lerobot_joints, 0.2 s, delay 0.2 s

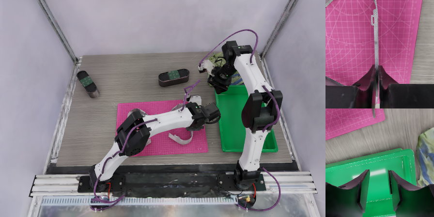R joints 5 118 112 -77 -20 -67, 408 -236 142, 9 35 -93, 96 -27 -2, 34. L joints -64 130 109 -55 -28 -63, 256 -107 51, 50 2 -86, 5 -100 1, 2. Camera -164 7 962, 49 2 -87, 0 -100 -3
{"right_j1.pos": 5.4, "right_j2.pos": 117.7, "right_j3.pos": 112.4, "right_j4.pos": -76.9, "right_j5.pos": -19.6, "right_j6.pos": -66.8, "right_grip.pos": 39, "left_j1.pos": -64.3, "left_j2.pos": 130.2, "left_j3.pos": 109.4, "left_j4.pos": -55.2, "left_j5.pos": -28.0, "left_j6.pos": -63.4, "left_grip.pos": 3}

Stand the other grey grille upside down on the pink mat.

{"right_j1.pos": 5.3, "right_j2.pos": 118.5, "right_j3.pos": 113.3, "right_j4.pos": -77.4, "right_j5.pos": -19.7, "right_j6.pos": -66.3, "right_grip.pos": 39, "left_j1.pos": -64.4, "left_j2.pos": 130.9, "left_j3.pos": 110.2, "left_j4.pos": -57.0, "left_j5.pos": -27.8, "left_j6.pos": -63.8, "left_grip.pos": 0}
